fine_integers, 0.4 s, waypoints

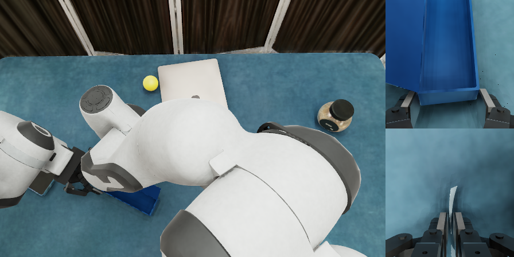R 411 186 26, -1 0 -100, -98 22 1, 7. L 309 247 25, -18 -59 -78, -93 37 -7, 49. Camera 160 -38 866, 37 4 -93, 9 -100 -1
41098,18573,2569,19604,-24521,-108,679,30858,24697,2470,14174,-21432,5727,4906

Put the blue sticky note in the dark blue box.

41078,18559,3590,19597,-24513,-108,0,30861,24686,2482,14180,-21426,5725,939
